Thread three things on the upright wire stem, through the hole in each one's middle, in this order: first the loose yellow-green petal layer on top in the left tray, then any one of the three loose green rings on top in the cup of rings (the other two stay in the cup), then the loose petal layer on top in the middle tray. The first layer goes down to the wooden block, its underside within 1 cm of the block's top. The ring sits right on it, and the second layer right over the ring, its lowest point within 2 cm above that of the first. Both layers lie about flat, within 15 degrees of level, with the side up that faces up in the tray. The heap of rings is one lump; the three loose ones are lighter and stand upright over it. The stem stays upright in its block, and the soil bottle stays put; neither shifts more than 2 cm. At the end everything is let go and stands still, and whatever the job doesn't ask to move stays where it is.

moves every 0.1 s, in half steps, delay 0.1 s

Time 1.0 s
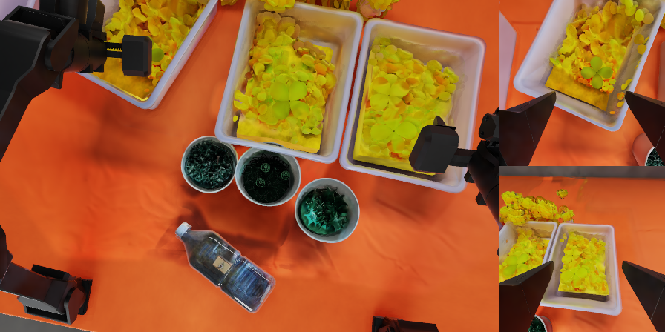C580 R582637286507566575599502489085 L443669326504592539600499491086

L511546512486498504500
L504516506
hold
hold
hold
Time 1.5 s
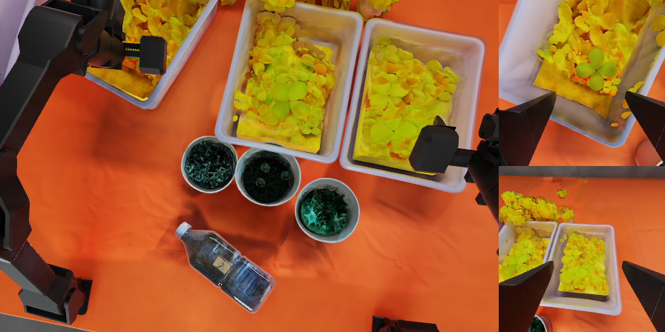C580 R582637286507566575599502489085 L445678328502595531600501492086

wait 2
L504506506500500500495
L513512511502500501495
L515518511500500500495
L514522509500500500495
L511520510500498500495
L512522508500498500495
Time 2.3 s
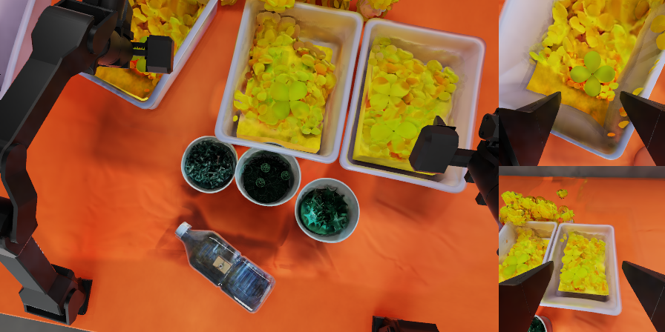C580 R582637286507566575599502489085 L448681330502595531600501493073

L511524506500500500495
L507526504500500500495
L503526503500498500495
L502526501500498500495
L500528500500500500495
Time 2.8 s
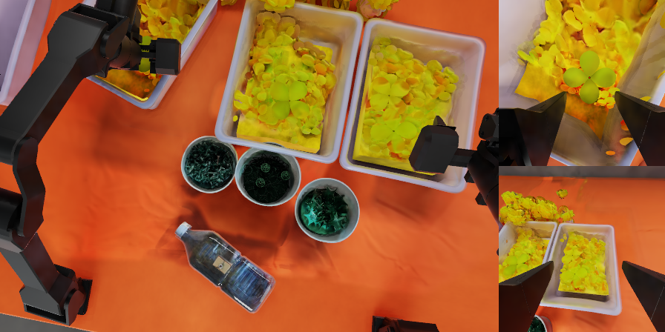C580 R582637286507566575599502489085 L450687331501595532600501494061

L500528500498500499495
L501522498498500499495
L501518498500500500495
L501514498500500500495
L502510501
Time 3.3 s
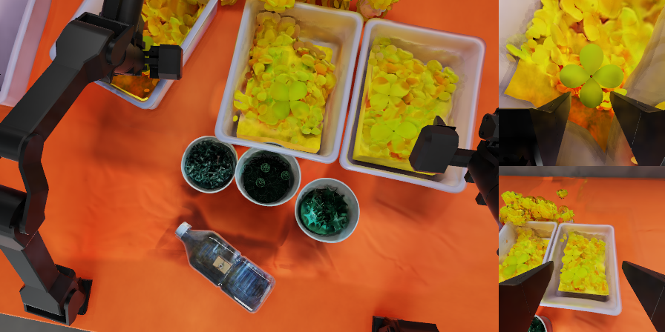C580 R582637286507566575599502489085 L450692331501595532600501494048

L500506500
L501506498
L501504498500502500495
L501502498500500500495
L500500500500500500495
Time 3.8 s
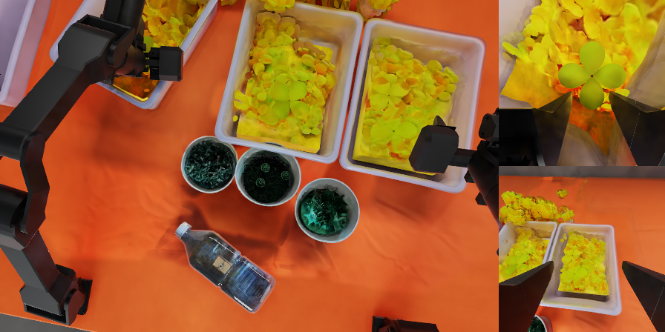C580 R582637286507566575599502489085 L449694331501595531600501494043

L500500500500500500495
L502500501500500500495
L500498500500500500495
L500498500500500500495
L500500500500500500495
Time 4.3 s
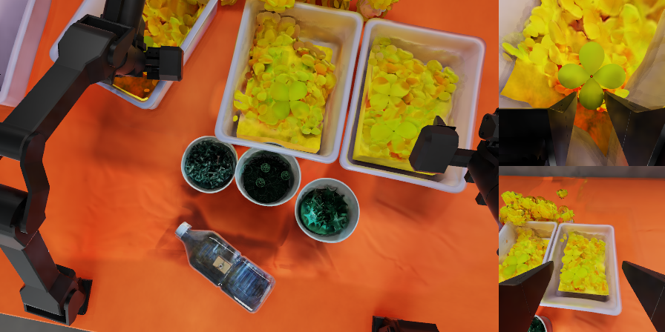C580 R582637286507566575599502489085 L450693331501595532600501494031

L500502500500500500495
L498502499500500500495
L500500500500500500495
L500500500500500500495
L500500500500500500495
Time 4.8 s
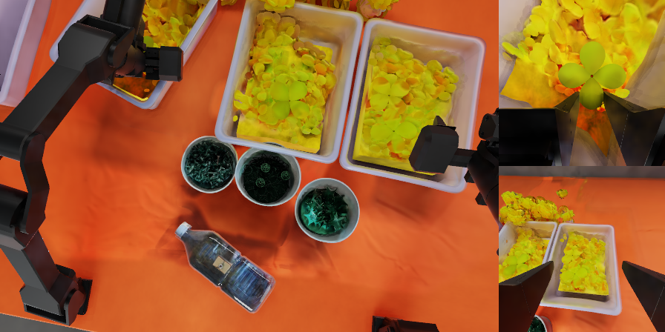C580 R582637286507566575599502489085 L449694331501595532600501494027

L502496501500500500508
L500490500
L500480500
L500472500
L500470500
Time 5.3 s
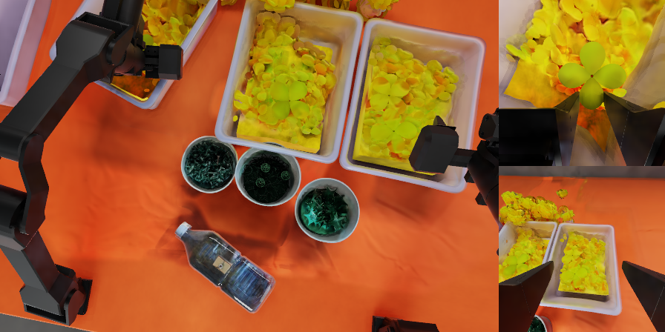C580 R582637286507566575599502489085 L450691331501595531600501494027

L500480500
L500482500
L500476500
L500470500
L500480500
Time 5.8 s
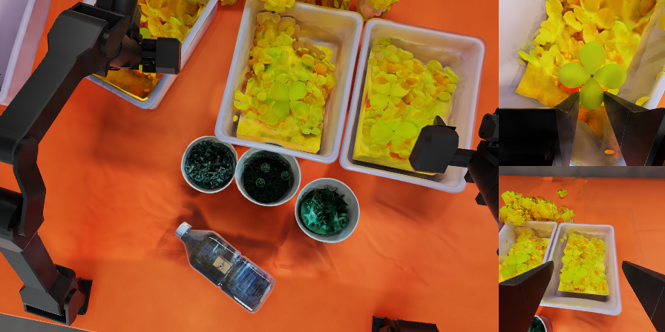C580 R582637286507566575599502489085 L450685331501595531600501494027

L500480500
L500476500
L500470500
L500480500
L500494500
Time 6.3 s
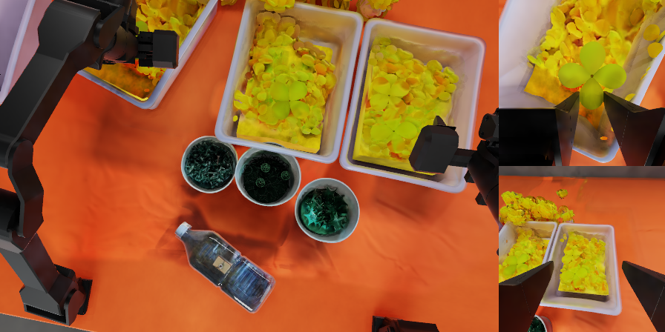C580 R582637286507566575599502489085 L450679331501595532600501494027

hold
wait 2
L508494490498506499500
L532476462497518501500
L560452421497536501500
L583434380497556501500
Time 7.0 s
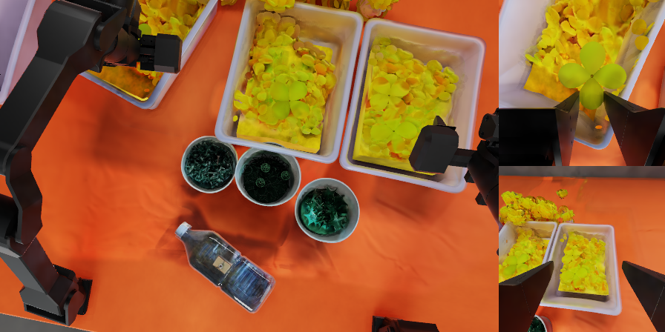C580 R582637286507566575599502489085 L456674324504595530598501483027

L586428345497568501500
L576428319497576503500
L556434302495580503500
L533444296497582501500
L508456306498578499500
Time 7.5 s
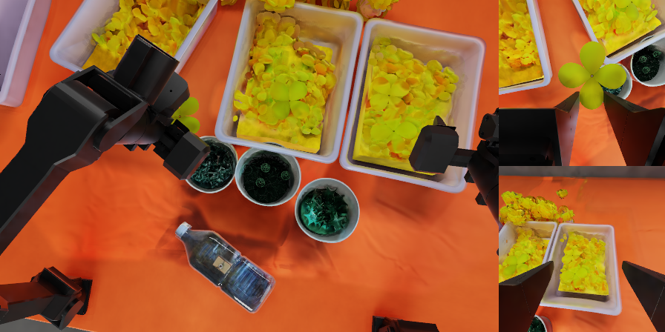C580 R582637286507566575599502489085 L472656279520596519567501426027

L489470325498572499500
L476482357497562501500
L474490394500548500500
L481496439500528500500
L491498476500510500500
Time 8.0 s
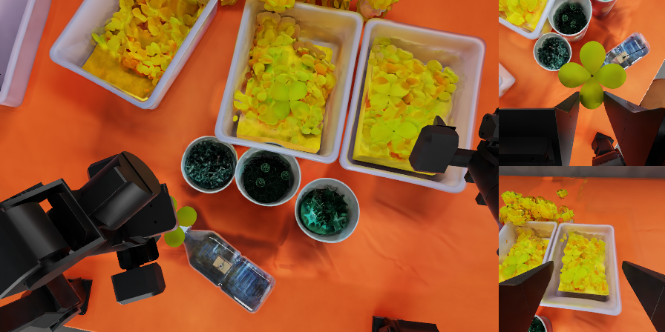C580 R582637286507566575599502489085 L468650247528596507525500403027

L497500495
hold
hold
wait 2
L513502492
L539508471
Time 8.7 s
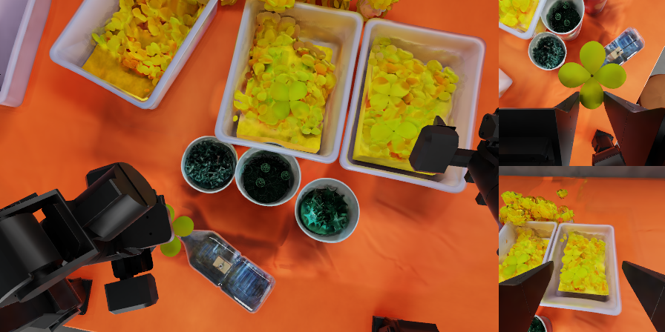C580 R582637286507566575599502489085 L468650246528596506524500403027

L558514452
L549514455
L525508477
L506502496
hold
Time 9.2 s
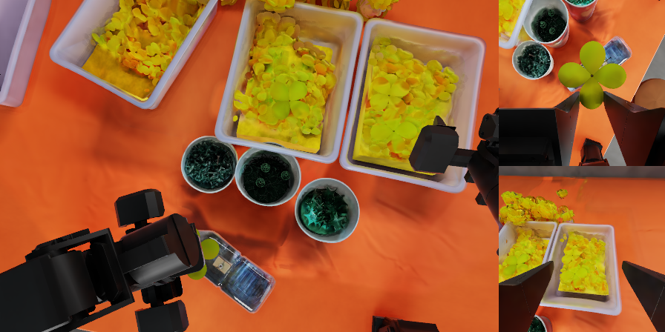C580 R582637286507566575599502489085 L477653238527596506525499403027

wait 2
L508502494
L516504489
L522506486
L521506488
L513504492
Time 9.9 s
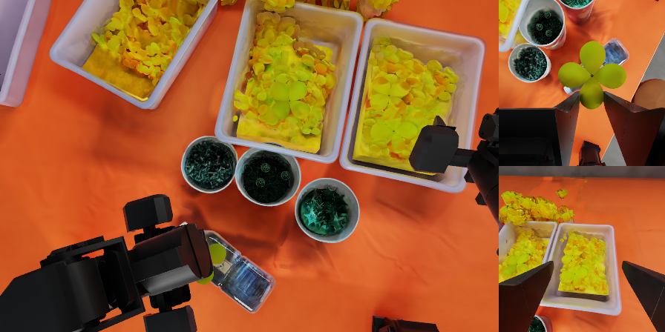C580 R582637286507566575599502489085 L481654236527596507524500403027

L511506493
L511506491
L513506492
L508504496
L506506496
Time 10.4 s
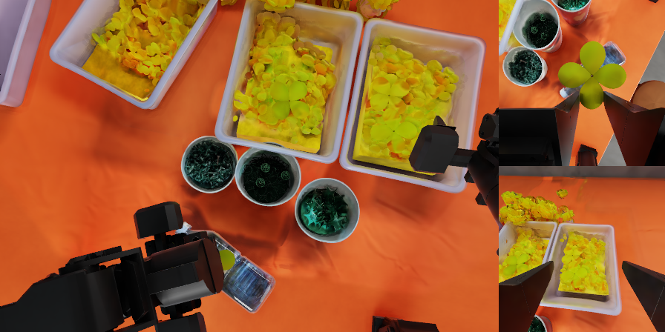C580 R582637286507566575599502489085 L483655234527596507524500403027

L508506494
L508508494
L508506496
L506506496
L503506497
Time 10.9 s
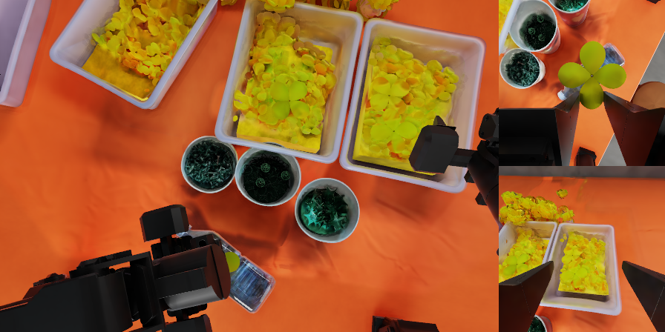C580 R582637286507566575599502489085 L485656233527596507524500403027

L501508498
L500510500
L500510500
L503510499
L503508499
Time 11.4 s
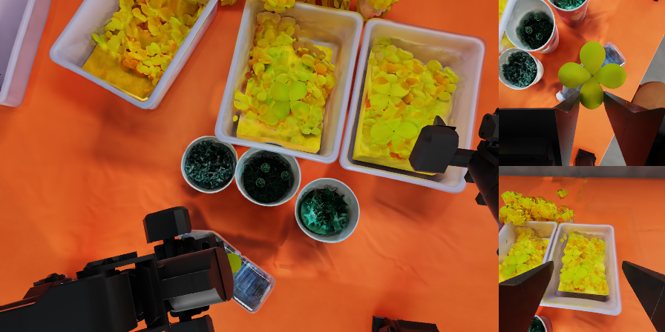C580 R582637286507566575599502489085 L485658233527596507524500403027

L500508500
L498510499
L500506500
L500504500
L500506500
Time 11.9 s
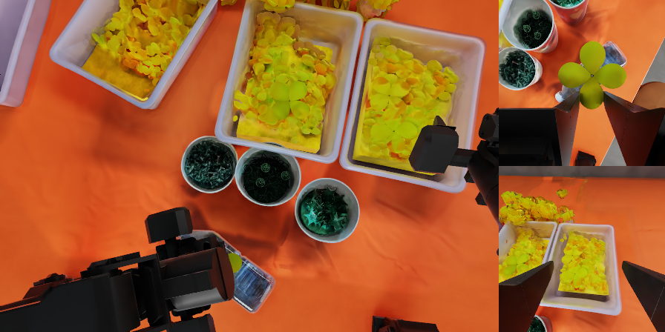C580 R582637286507566575599502489085 L486660232527596507524500403027

L498506499
hold
hold
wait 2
L503510499
L503522497
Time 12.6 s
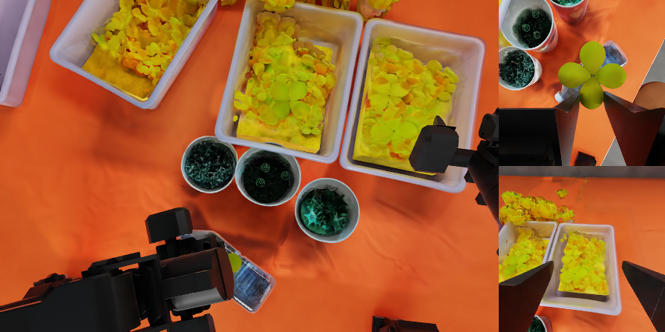C580 R582637286507566575599502489085 L485661232527596507524500403027

L503528499
L500528500
L500526500
L501526498
L501526498
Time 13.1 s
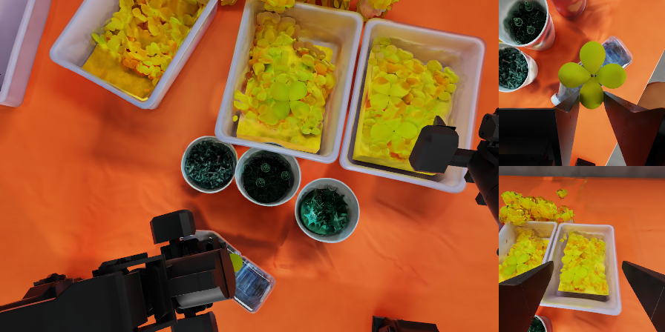C580 R582637286507566575599502489085 L486668232527596507524500403027

L500524500
L500518500
L500516500
L500516500
L499518502
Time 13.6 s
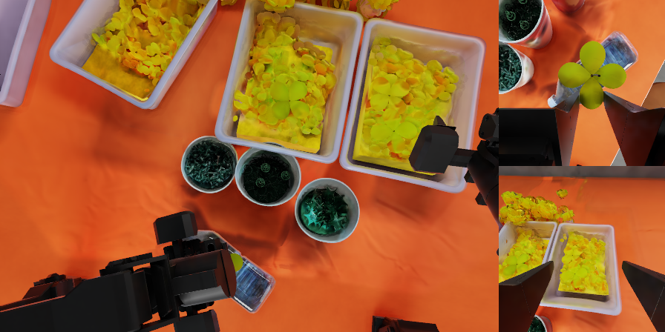C580 R582637286507566575599502489085 L486673232527596507524500403027

L499510502
L500508500
L500510500
L500512500
L500510500
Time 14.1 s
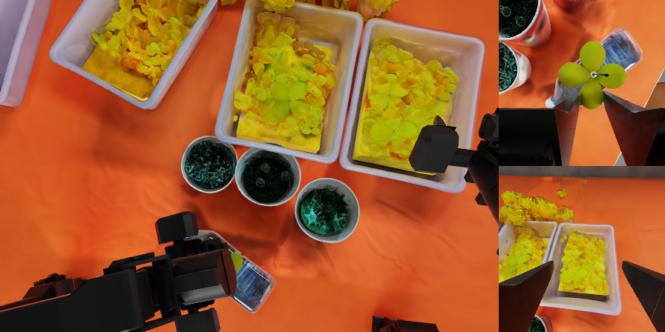C580 R582637286507566575599502489085 L486676232527596507524500403027

L500508500
L500506500500498500519
L497502501500498500519
L498500499500500500510
hold
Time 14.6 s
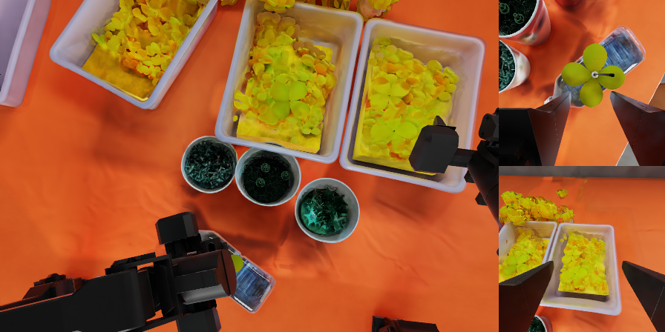C580 R582637286507566575599502489085 L486677232527596507525500403047

hold
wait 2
L500494500
L502486501
L500478500
L500474500
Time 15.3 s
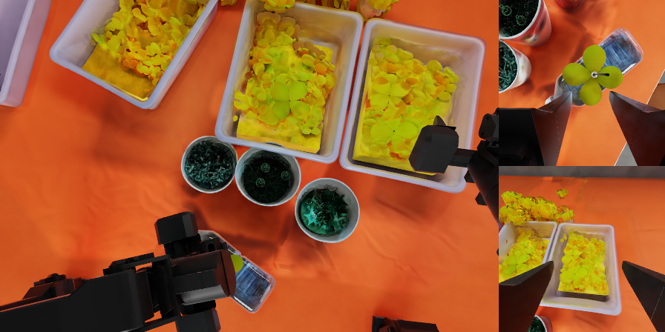C580 R582637286507566575599502489085 L486675232527596507525500403046

L500484500
L500494500
hold
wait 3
L497496508500496500500
L484488528501488498500
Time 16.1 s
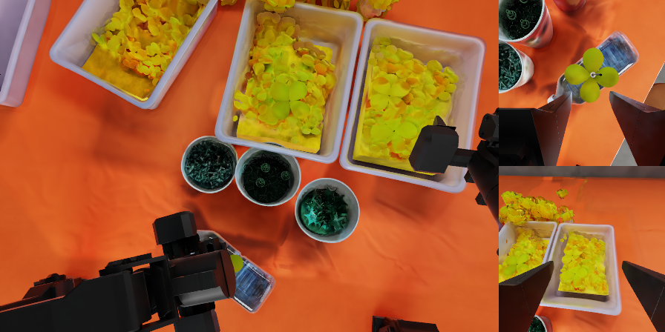C580 R582637286507566575599502489085 L486672232527596507525500403046

L467476554502476494500
L447466575503464492500
L430462584503454491500
L413458583506448489500
L397458575508446490500
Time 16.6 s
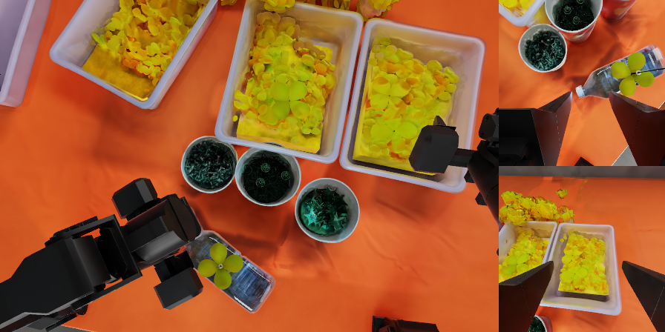C580 R582637286507566575599502489085 L474665248529594518552500414046

L390460562507446492500
L392464546507448492500
L399468529508452494500
L415474516508458494500
L437480506506468496500
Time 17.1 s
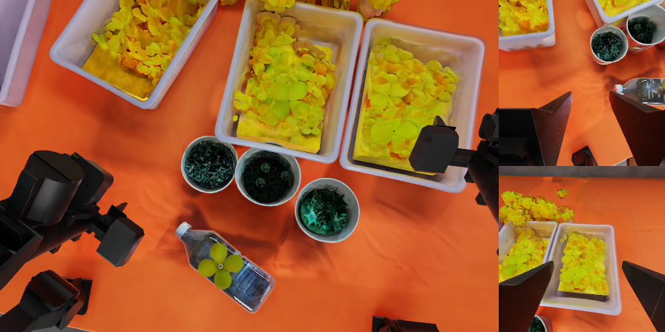C580 R582637286507566575599502489085 L446655261523590537585500448046

L461490502503482499500
L485496501502494501500
hold
hold
hold
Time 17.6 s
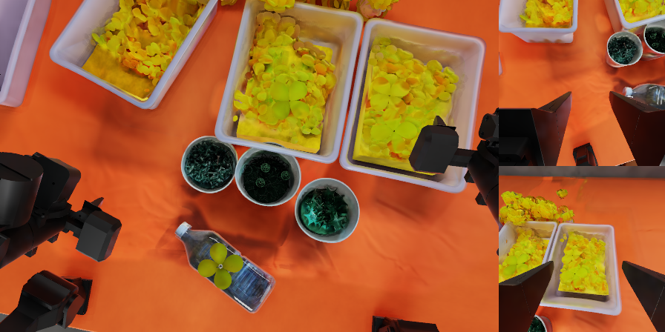C580 R582637286507566575599502489085 L441654261520589541589500455046

hold
R495504503499500502500
R478514509494500504500
R454528516489502509500
R432540521483502513500
R410552522478504514500
R392562519477504513500
R379570510475506511500
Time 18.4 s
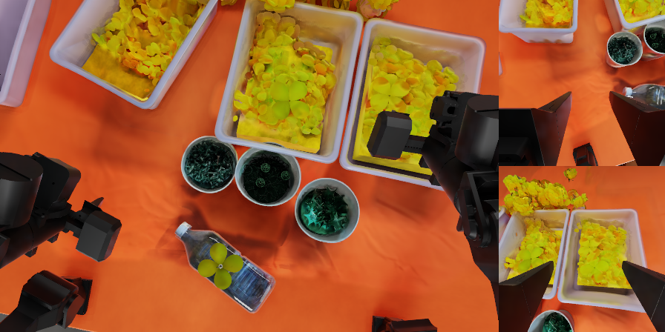C580 R563648291502577564599509486085 L441654261520589541589500455046

R370572498475506506500
R365574486477506501500
R365572474482506496500
R371568463487506494500
R383562454490506492500
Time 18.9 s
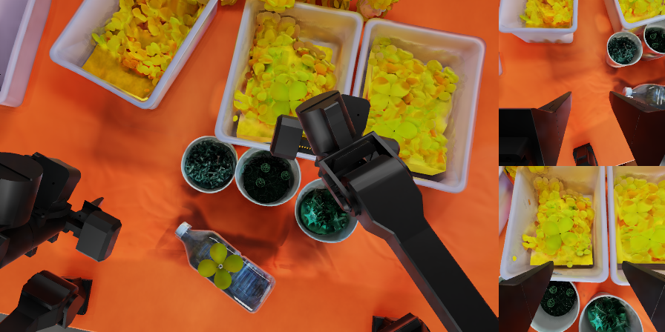C580 R530667287505587549598505480085 L441654261520589541589500455046

R400554452494504492500
R420544456499504491500
R442532466500502494500
R465518478
R486506491
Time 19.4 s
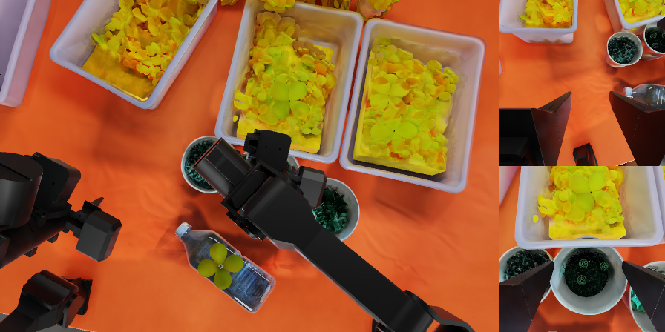C580 R512677277512588547597499478085 L441654261520589541589500455046

hold
hold
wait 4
R503508505494500500495
R503516509487500502495
R504522512484502503495
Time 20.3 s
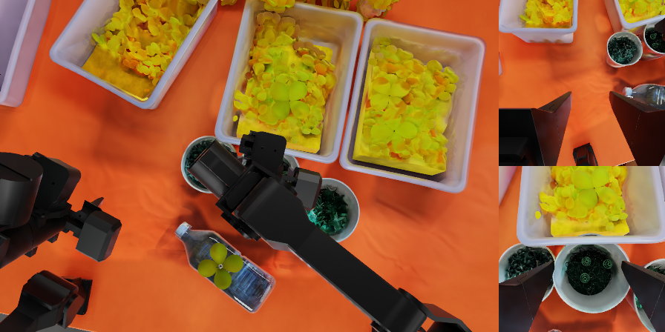C580 R512678277512589545597498477080 L441654261520589541589500455046

R502526507484500503495
R501526504484500505495
R499524502484500505495
R498524499489500502495
R500524500496500501495
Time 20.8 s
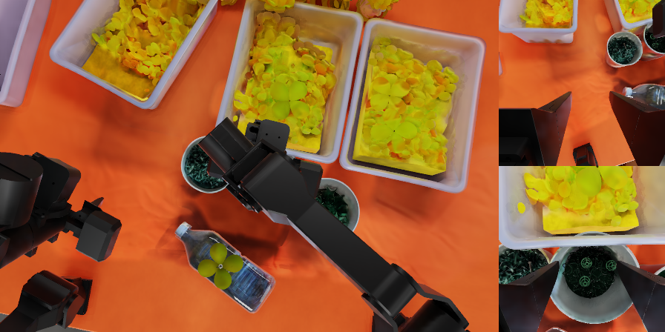C580 R513684279509595531597499476066 L441654261520589541589500455046

R501526498500498500495
R500526500500498500495
R501518498500500500495
R500512500500500500495
R500514500500500500495
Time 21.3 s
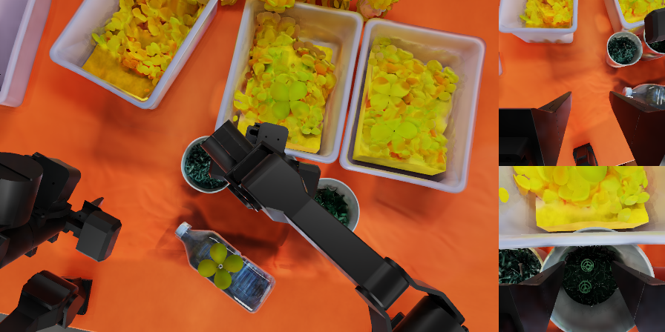C580 R513689279509595531597499477056 L441654261520589541589500455046

R500512500500500500495
R501510498498500499495
R500508500498500499495
R500506500500500500495
R499502497500500500495
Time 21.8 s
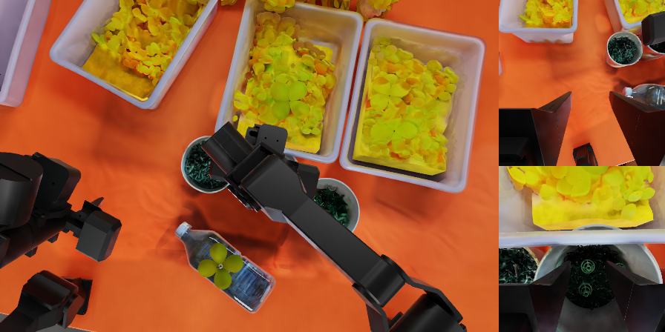C580 R513691279509595531597498477042 L441654261520589541589500455046

R499502497500500500495
R500500500500500500495
R500500500500500500495
R500500500500500500495
R500500500500500500495
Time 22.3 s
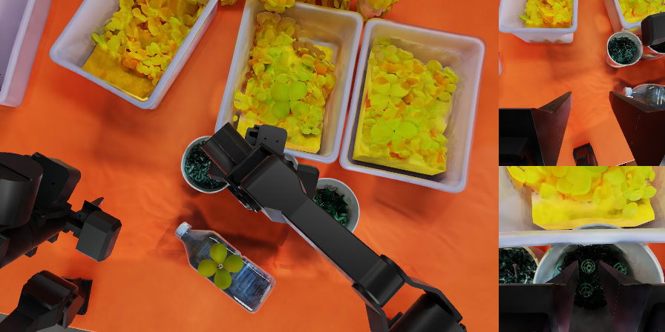C580 R512692279509595531597498477031 L441654261520589541589500455046

R500500500500500500495
R500500500500500500495
R500500500500500500495
R500500500500500500495
R500500500500500500495
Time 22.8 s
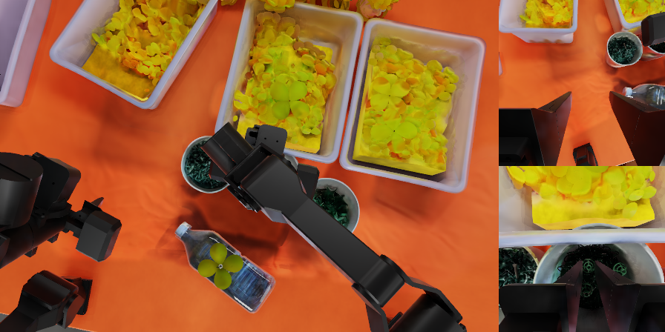C580 R512692279509595531597498477015 L441654261520589541589500455046

R500500500500500500495
R500500500500500500495
R500500500500500500495
R500500500500500500495
R500496500500500500507
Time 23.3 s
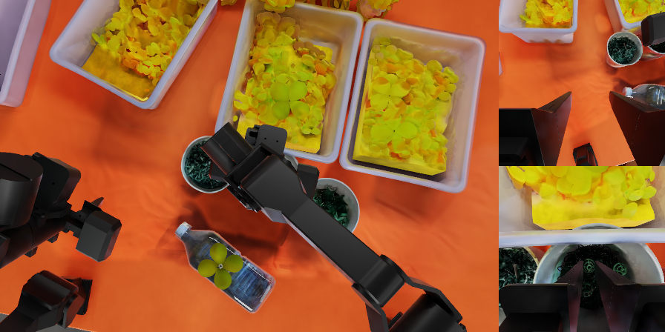C580 R512692279509595531597498477012 L441654261520589541589500455046

R500490500
R500478500
R500472500
R499480502
R500482500
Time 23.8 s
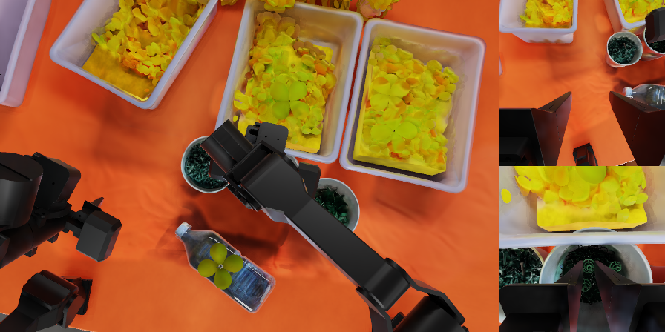C580 R513688279509595531597498477012 L441654261520589541589500455046

R498474499
R498480499
R500492500
hold
hold
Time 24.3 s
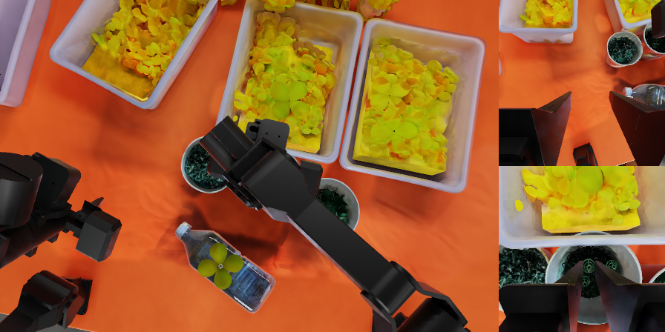C580 R512684279509595531597498477012 L441654261520589541589500455046

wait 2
R497498497500496500500
R492488487498488499500
R482476473496474499500
R476464458496460501500
R472456446496448501500
R471450435496440501500
R472446427496434499500
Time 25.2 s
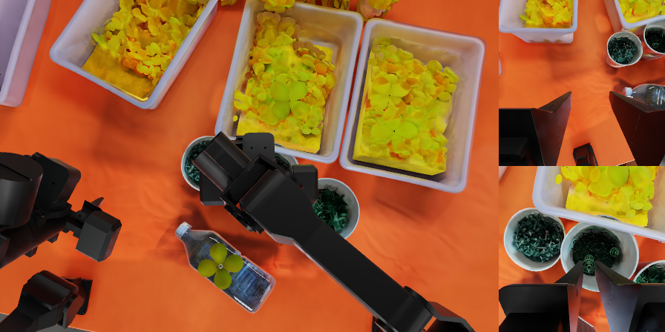C580 R507675268498596529599499513012 L441654261520589541589500455046

R474442421497428501500
R481442418497426501500
R486444417499426502500
R491448419501430503500
R495452422503436503500
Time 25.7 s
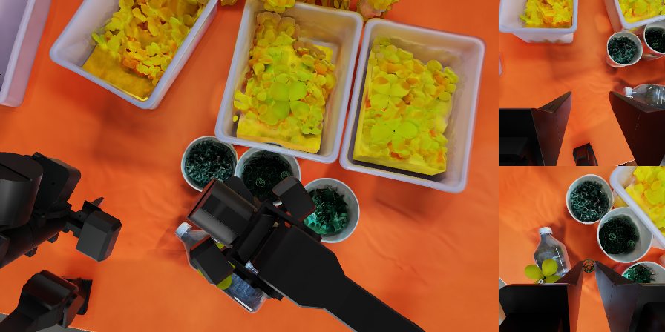C580 R502662250482596521576501564012 L441654261520589541589500455046

R500458432505442504500
R502466444503452503500
R504476457503464503500
R503484473501478503500
R501494490502492501500
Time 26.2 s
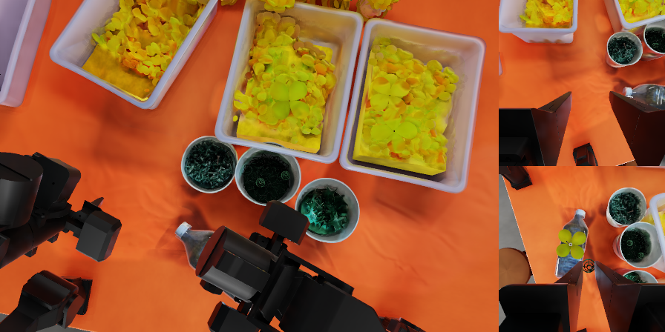C580 R502653236471595513542501591012 L441654261520589541589500455046

hold
hold
hold
hold
R490502499
R480502496
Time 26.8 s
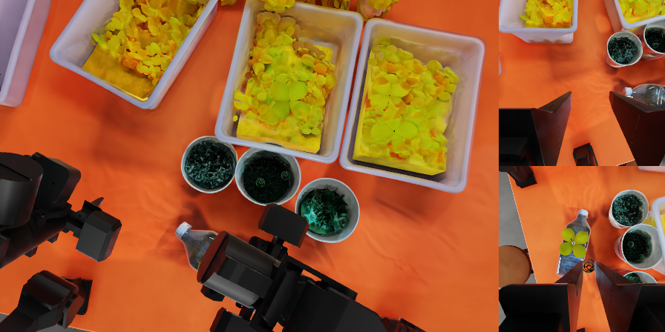C580 R502653235471595513541500591013 L441654261520589541589500455046

R476504496
R478504497
R478504497
R478504497
R476506496
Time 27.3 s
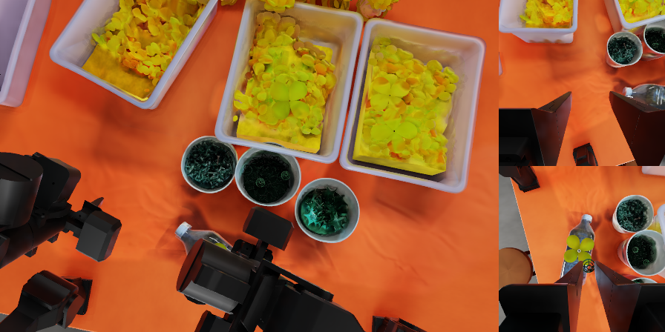C580 R496654234471595513541500591013 L441654261520589541589500455046

R476508496
R480510497
R482512498
R490514499
R496516499
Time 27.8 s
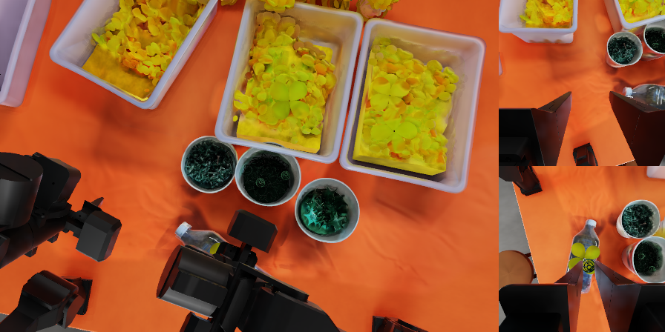C580 R491656234471595513541500591013 L441654261520589541589500455046

R500516500
R500516500
R501520498
R501524496
R503528499
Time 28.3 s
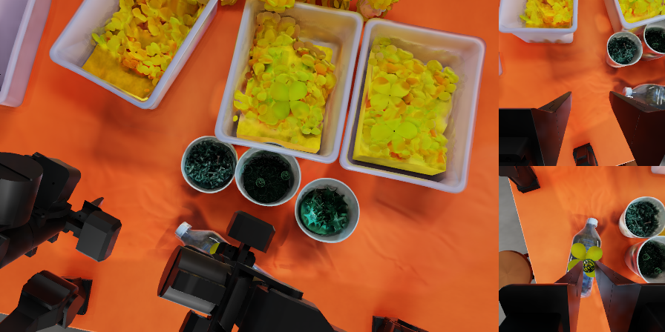C580 R491661233471595513541500591013 L441654261520589541589500455046

R501528498
R500528500
R500528500
R501526498
R501524498
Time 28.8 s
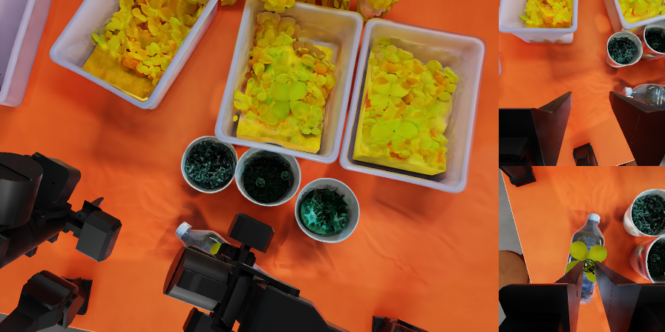C580 R491668233471595513541500591013 L441654261520589541589500455046

R500516500
R502516501
R501516503
R500518500
R500512500
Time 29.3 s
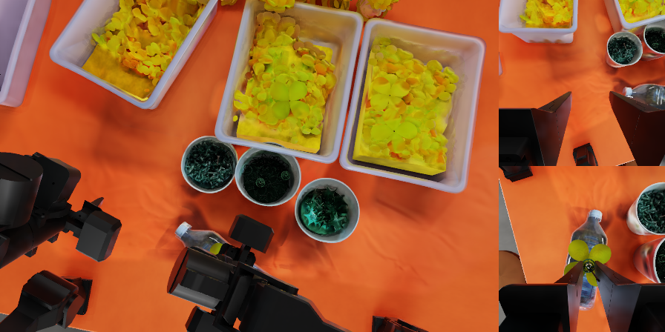C580 R492672233471595513541500591013 L441654261520589541589500455046

R500510500
R500512500
R500512500
R500510500
R500508500
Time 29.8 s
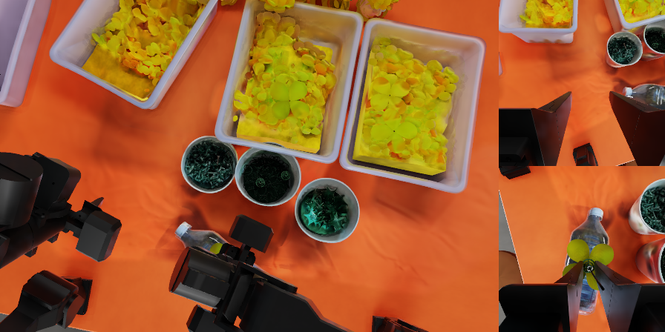C580 R492675233471595513541500591013 L441654261520589541589500455046

R500504500498500499516
R500502500498500499516
R500502500500500500510
hold
hold
